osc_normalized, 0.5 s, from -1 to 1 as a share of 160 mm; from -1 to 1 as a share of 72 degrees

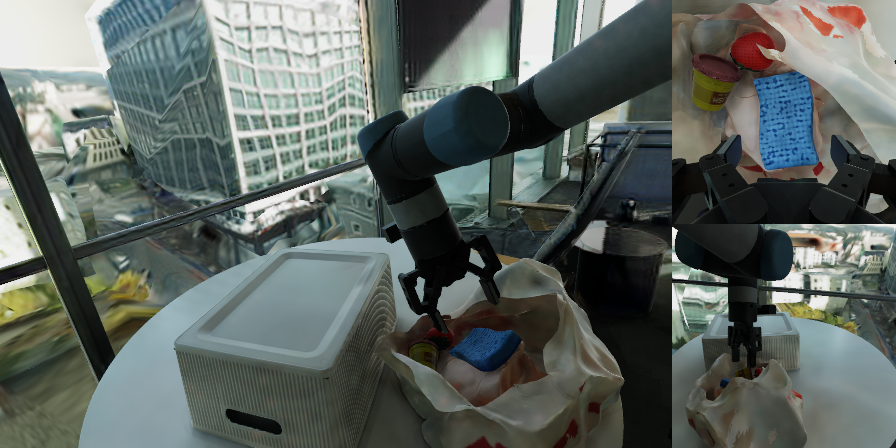R 454 54 170, -35 -18 -92, -30 -91 30, 79. Camera 169 431 491, 80 -49 -34, -55 -83 -11

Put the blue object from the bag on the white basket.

[-0.094, -0.056, -0.254, 0.000, 0.000, 0.000, -0.86]
